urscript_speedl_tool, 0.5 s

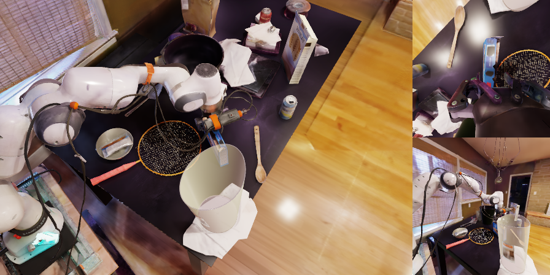R 32 1000 673, 10 100 2, -92 10 -37, 72. Camera 1174, 0 85 53, 100 0 0

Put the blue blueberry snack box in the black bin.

speedl(in_tool([0.001, 0.000, 0.001, 0.00, 0.00, 0.00]), a=5)
rq_move(48)
